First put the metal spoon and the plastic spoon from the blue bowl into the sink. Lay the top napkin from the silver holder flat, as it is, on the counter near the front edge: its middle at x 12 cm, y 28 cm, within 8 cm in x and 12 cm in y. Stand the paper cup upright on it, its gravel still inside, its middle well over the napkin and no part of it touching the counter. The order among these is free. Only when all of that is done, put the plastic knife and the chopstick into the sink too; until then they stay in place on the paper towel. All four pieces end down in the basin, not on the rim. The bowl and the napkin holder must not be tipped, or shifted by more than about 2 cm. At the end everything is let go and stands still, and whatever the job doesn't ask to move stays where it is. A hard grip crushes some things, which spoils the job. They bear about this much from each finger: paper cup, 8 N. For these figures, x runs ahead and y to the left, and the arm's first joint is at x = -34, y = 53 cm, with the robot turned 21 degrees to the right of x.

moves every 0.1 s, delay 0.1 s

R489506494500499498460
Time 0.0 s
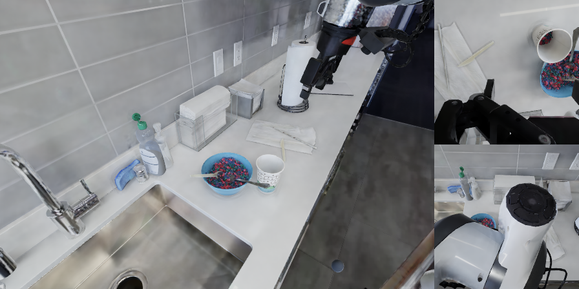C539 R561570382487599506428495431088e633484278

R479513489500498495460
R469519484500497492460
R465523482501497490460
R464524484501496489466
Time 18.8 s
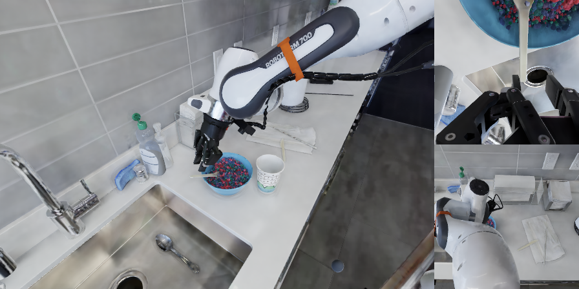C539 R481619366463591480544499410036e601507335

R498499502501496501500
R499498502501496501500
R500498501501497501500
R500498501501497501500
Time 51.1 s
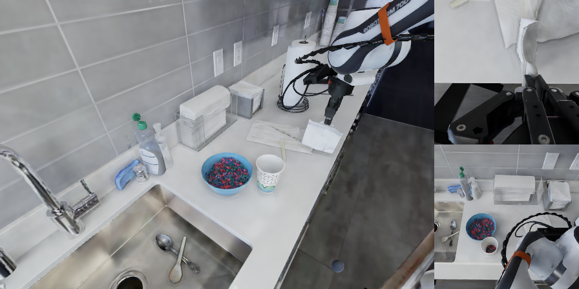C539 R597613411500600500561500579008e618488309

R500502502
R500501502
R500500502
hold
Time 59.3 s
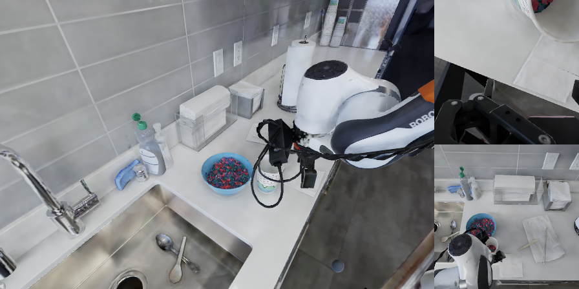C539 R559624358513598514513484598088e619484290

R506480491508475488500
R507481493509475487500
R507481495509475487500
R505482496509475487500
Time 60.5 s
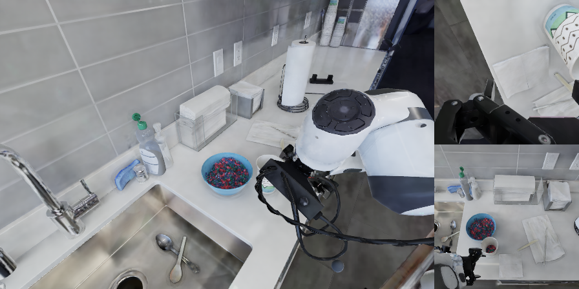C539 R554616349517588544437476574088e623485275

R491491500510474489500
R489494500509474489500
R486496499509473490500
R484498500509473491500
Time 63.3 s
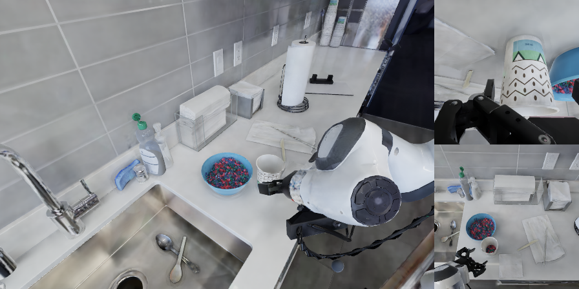C539 R540626355489571569401500484088e611486290

hold
hold
hold
hold
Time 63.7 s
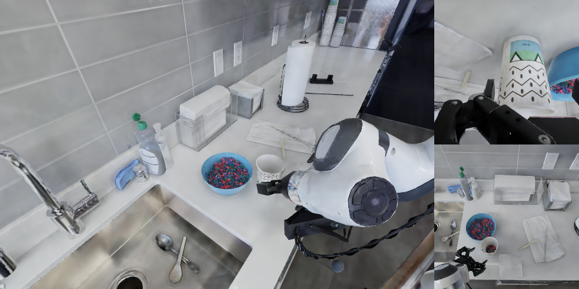C539 R539626355488571569401500484088e610486292

hold
R499506510
R498512518
R497516522
R497518521
R497517520
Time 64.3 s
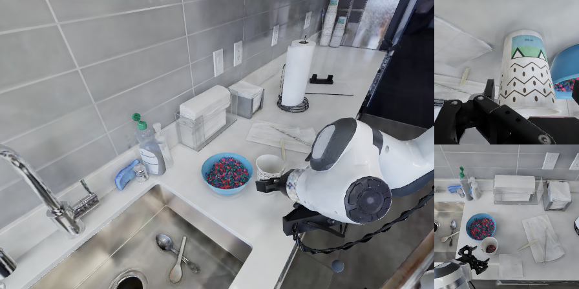C539 R539627359488570571401500483088e609487295

R498513514
R498509513
R498507511
R499505510
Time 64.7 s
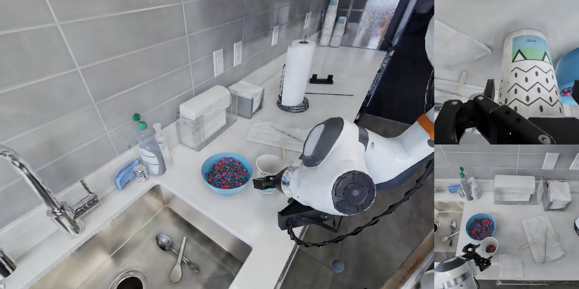C539 R538631363488570570401499484088e607488302

R500504510
R500504510
R501504509
R501504509
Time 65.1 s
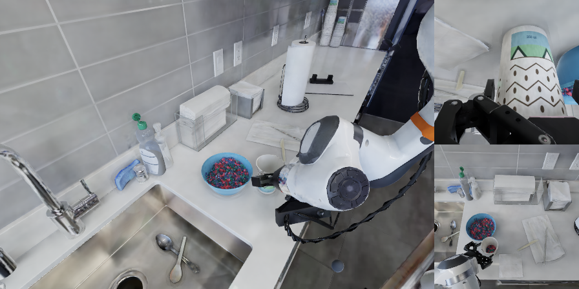C539 R537631366488570570401499484088e606489304

R501504508
R502503507
R502503506
R502503505
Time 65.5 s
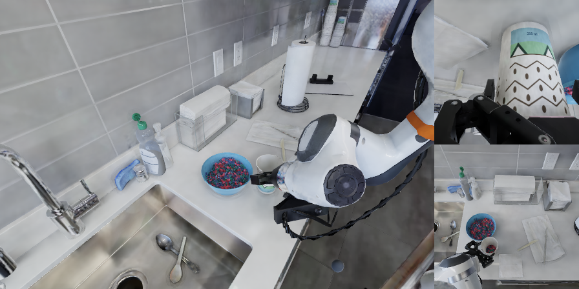C539 R536631368488570570401499484088e606490305

R502503504
R503502503
R503502502
R503502502
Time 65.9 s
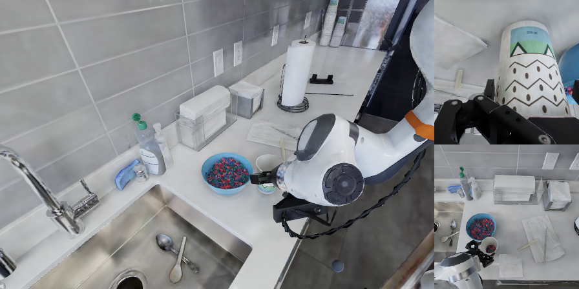C539 R536631368488570570401499484088e606490306

R502502502
R501502500
hold
R498500498
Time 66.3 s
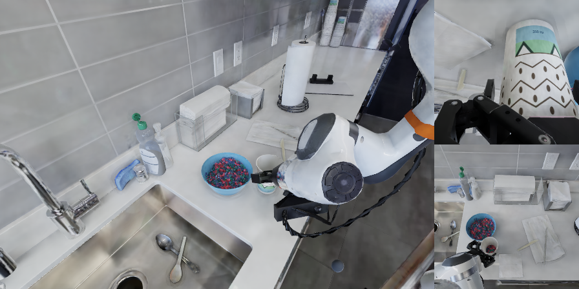C539 R537632369489571570401499485088e606490307

R498500498
R498499498
hold
hold
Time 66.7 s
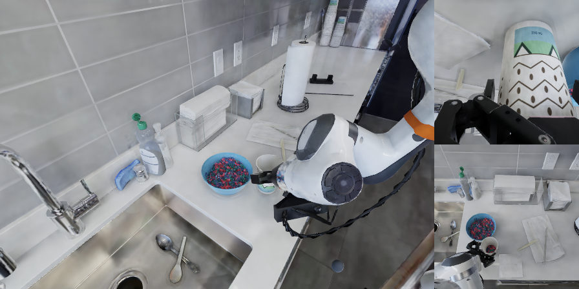C539 R537632369488571570401500484088e606490307

hold
hold
R501500500500500500485
R501500500500500500485
R501500500500500500488
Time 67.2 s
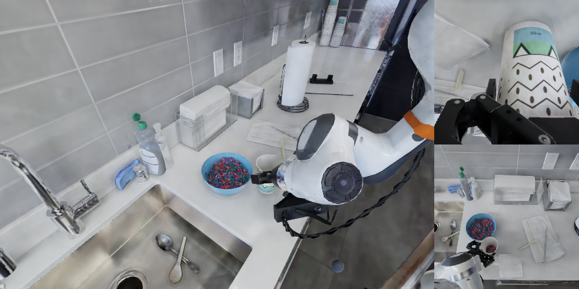C539 R537632369488571570401500484080e606490307

hold
R502501499
R502501499
hold
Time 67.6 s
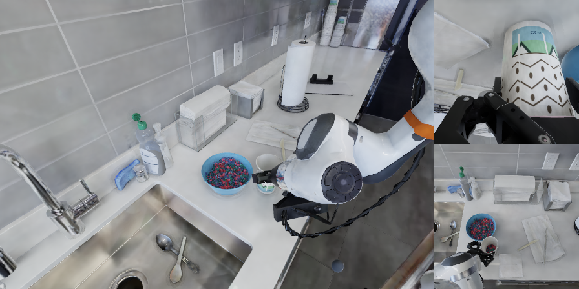C539 R537632369488571570401500484073e606490306

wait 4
R501498499
R501495499
R502487499
R503480499
R510468502500505500500
R517457506502509500500
R527454510503516500500
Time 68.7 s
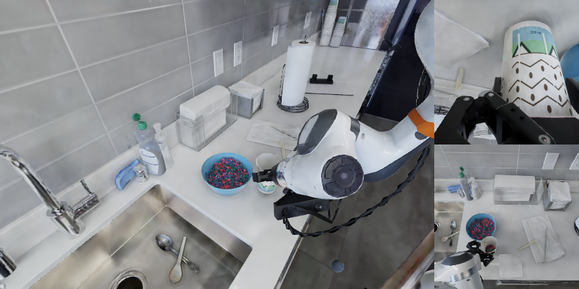C539 R537629368489573568401500485073e607489303

R533454511503521500500
R538462510503525500500
R541468511503527499500
R543476512504528498500
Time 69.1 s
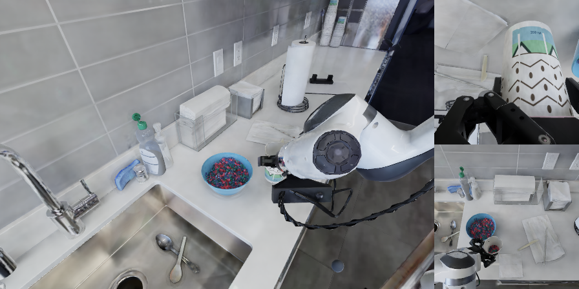C539 R544620371503573568400499505073e611486294

R544483511504529498500
R543490511503529498500
R542495510503530498500
R541501512503530498500
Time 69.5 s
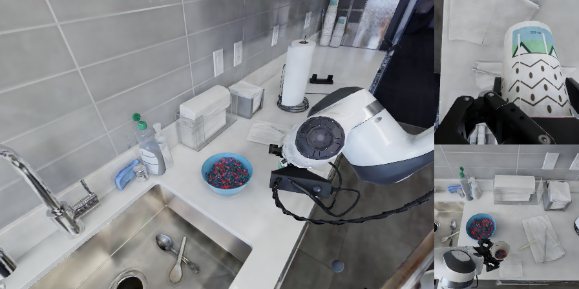C539 R556617374522572565405500531073e613485291

R539507513502530499500
R532518512501524499500
R524523510501518500500
R517525508501513500500
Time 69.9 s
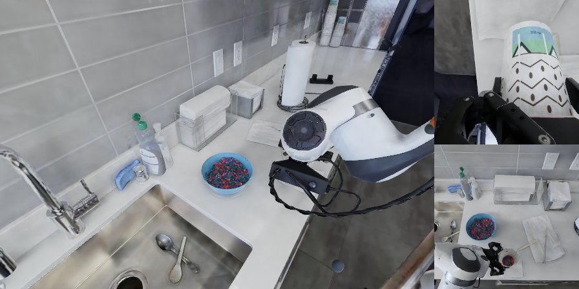C539 R567619377537572559415500553073e612486294

R511518507502509499500
R506514507502506499500
R502511507503504499500
R500509507503503499500
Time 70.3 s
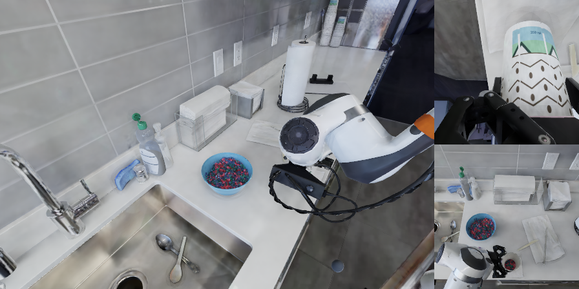C539 R571626377541573555419501559073e610488301

R500507507503503498500
R500507507503503498500
R500506508504503498500
R500505507504502499500
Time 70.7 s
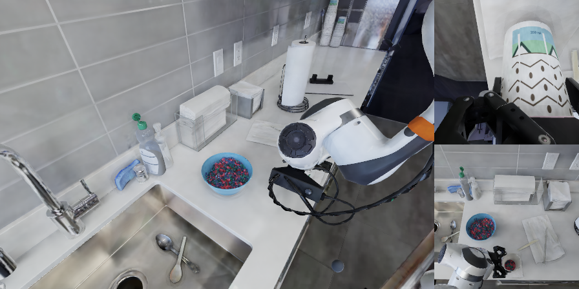C539 R571629377541573554420501559073e609489304

R500504507504502499500
R500502507503502499500
R500500507503502499500
R500498507503503499500
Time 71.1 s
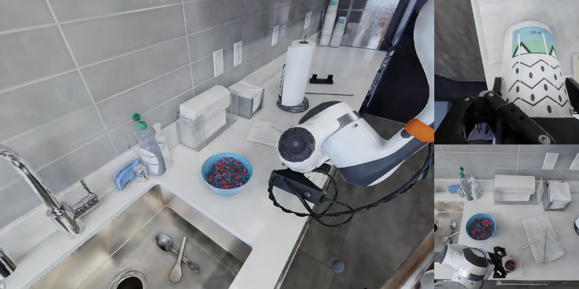C539 R571631377541573555419501559073e608489307

R500498506503502499500
R500498506503502499500
R500498506503502499500
R500498505503502499500
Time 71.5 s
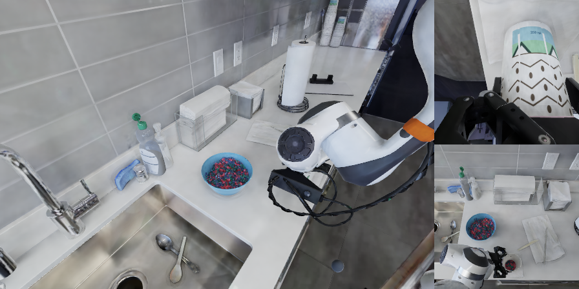C539 R571631378542572555420501560073e608490307

R499499503
R498499501
R498499499
R498499498
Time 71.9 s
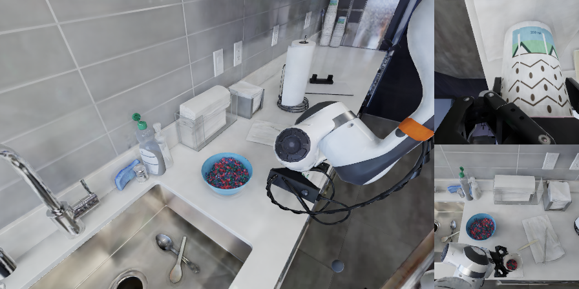C539 R571631380543571556421500561073e607490308

R499498498
hold
hold
hold
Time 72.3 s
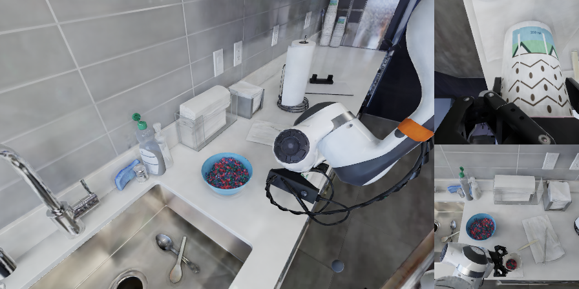C539 R570631379543571556421500561073e607490309

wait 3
R501499500500500500515
R501499500500500500515
R501499500500500500512
hold
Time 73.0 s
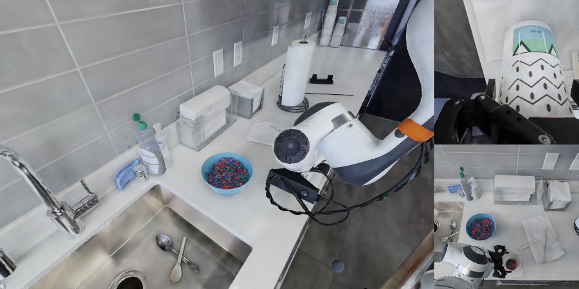C539 R570631379543571556421500561087e607490309

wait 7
R499500496
R496499493
R492498487
R487496481
R480489476
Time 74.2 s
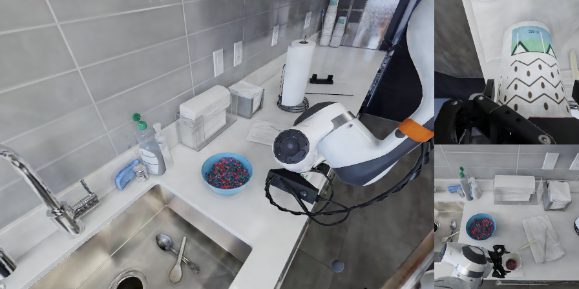C539 R569630378543571556420500561088e607490308

R475482474
R473473484498499500500
R473466496496498501500
R477463510492495502500
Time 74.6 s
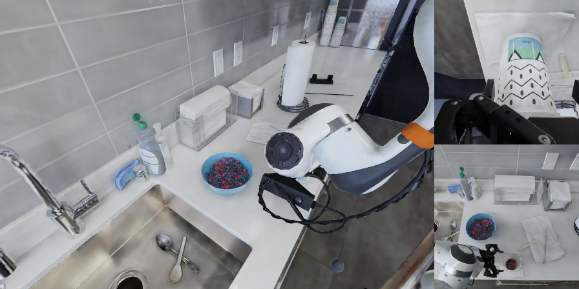C539 R563626372542571556420499561088e607489303

R480464520489493504500
R483470527486491506500
R487476533483490508500
R491483538482489509500
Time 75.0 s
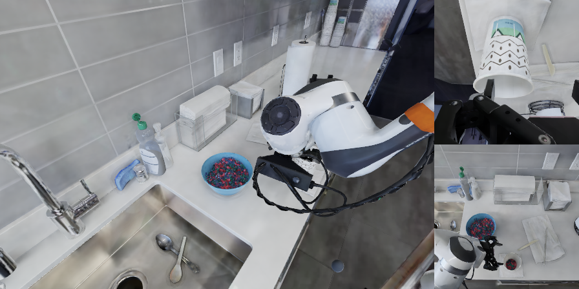C539 R558616376537577552417503556088e610487297

R493489541481488509500
R495497542481487509500
R496502543480486510500
R497510542480486510500
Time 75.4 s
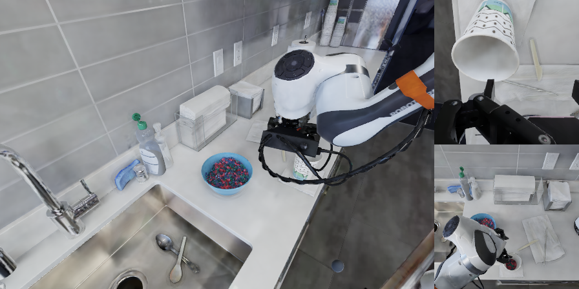C539 R558611387527588540411506546088e613486297

R497517542479486510500
R497525541480487510500
R497531540480487510500
R497537538481488510500
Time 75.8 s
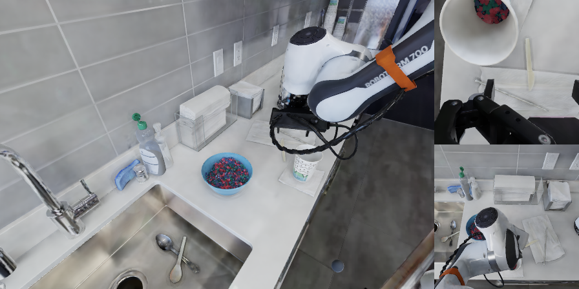C539 R560613396516596525406507533088e614487303

R498540537482488510500
R497542533484490509500
R497540529487491508500
R496536525489493507500
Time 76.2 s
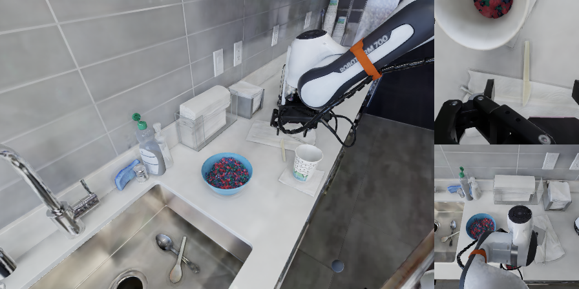C539 R562622404507599510402504522088e614491316

R495532519492495506500
R494526515494497505500
R494522512496499504500
R494519511497499503500
